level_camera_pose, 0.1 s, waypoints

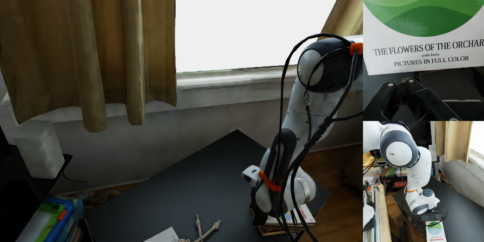R 333 843 527, 0 100 -1, -7 -1 -100, 68. Camera 862, 4 60 80, 100 -6 0
R583711382500600499493499400068

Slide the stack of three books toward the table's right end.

R580711382501600499492500400067
